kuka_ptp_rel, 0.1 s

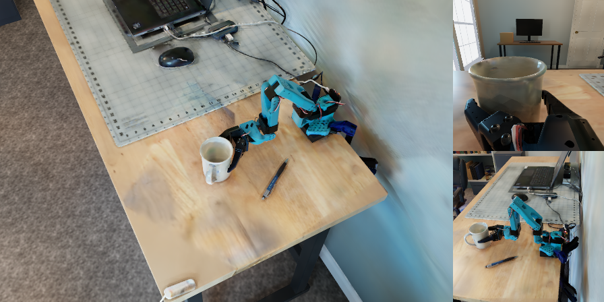R joints 5 45 47 -91 93, 285 -18 57, 100 -9 -1, -9 -100 1, 73. Camera 585 578 1024, -28 -50 -82, -87 49 0

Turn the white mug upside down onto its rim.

PTP_REL {A1 0.01, A2 -5.29, A3 2.73, A4 2.46, A5 -3.03}
GRIP(32.7)
